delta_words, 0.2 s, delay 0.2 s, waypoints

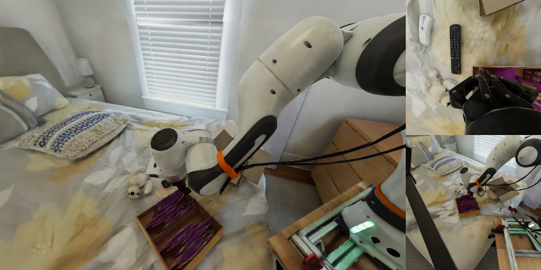R -73 545 396, 4 96 29, 66 19 -73, 13. Camera 624, 2 56 83, 100 -4 0

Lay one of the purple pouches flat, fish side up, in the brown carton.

R left 6 up 57 near 15 tipleft 1 close 13
